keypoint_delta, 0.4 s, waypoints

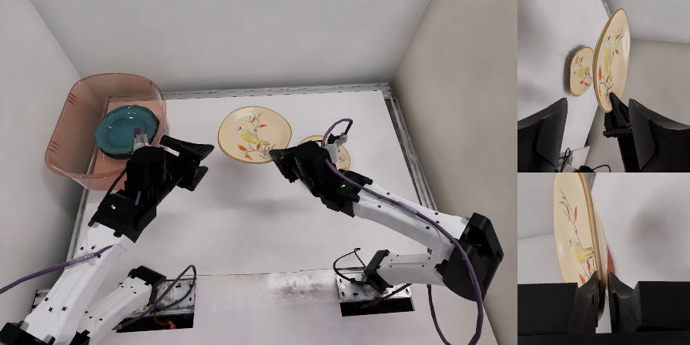R 49 696 448, -32 45 83, 33 88 -35, 7. L -133 643 400, 30 44 85, 32 -88 35, 63. Camera 940, 0 87 49, 100 0 0

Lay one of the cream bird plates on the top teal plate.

R500501500503506497498493502 L548513533502519497493519481
